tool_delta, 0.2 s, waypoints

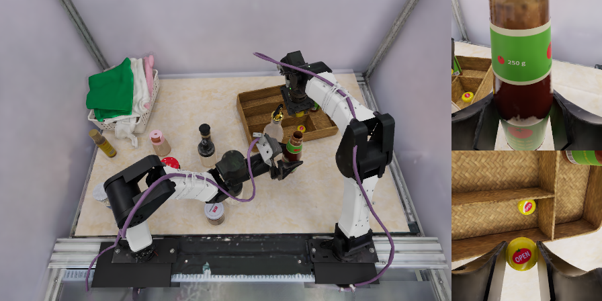R 234 725 557, 17 90 41, 95 -26 18, 32. L 174 646 343, 93 -16 34, 34 0 -94, 52. Camera 860, -3 87 49, 100 4 0

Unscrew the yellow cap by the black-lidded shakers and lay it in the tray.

R476486529503491499484 L496500500501498500486
